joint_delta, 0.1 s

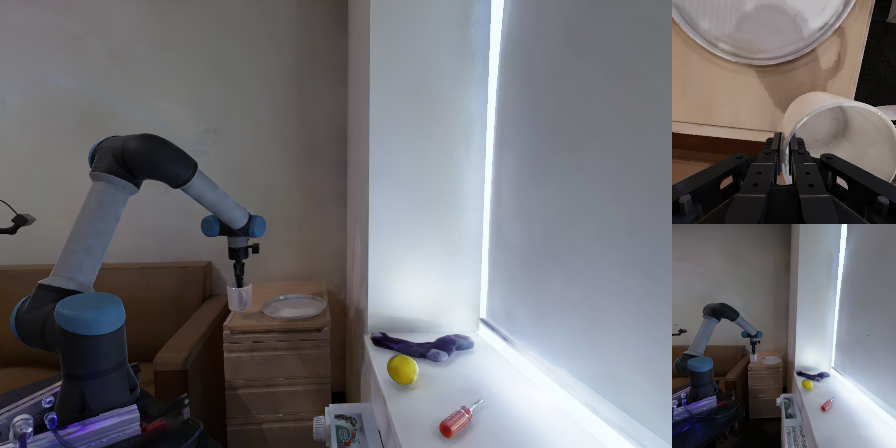R joints -168 -62 95 -123 -90 55, 589 265 117, 0 0 -100, -68 -73 0, 6. Camera -279 -840 500, 80 59 -11, 59 -80 -1

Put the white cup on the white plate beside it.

R499499498501500500494
